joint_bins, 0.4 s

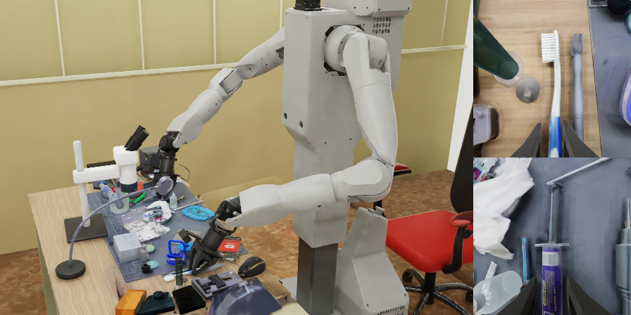R joints -35 -53 67 85 -73 -38 3, 574 -238 33, 30 41 -86, 44 -86 -25, 26. L joints 14 39 -37 -83 65 36 -29, 622 293 13, 57 0 -82, 1 -100 0, 18. Torso joints -240. Camera 1054 1679 908, -36 -87 -34, -92 38 0

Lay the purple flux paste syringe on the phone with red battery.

127 133 131 119 132 131 133 73 128 128 128 128 128 128 128 49 128
